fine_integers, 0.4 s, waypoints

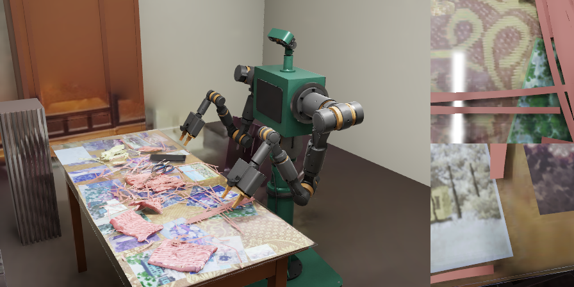R 352 -429 50, 54 -2 -84, -1 -100 2, 72. L 393 321 78, 63 5 -78, 14 -99 4, 72. Camera 942 1679 832, -32 -88 -34, -94 34 0
35191,-42867,5004,29924,-19,8803,7193,39309,32142,7763,-29451,-2237,-10497,7186

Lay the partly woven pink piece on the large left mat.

35195,-42885,5010,29918,-26,8806,7193,36200,24667,5012,-30624,-4223,-4290,7186
